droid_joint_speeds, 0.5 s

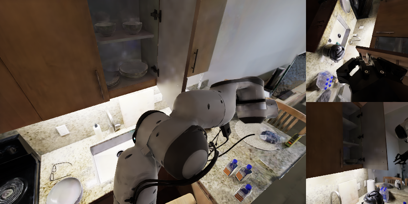R joints -32 21 -50 -98 66 71 -37, 361 -443 665, 68 55 -49, 35 33 87, 24. Camera -94 -19 1199, 73 -29 -62, -36 -93 1

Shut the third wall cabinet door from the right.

[0.03, 0.00, 0.06, 0.06, 0.03, 0.05, 0.10, 0.73]
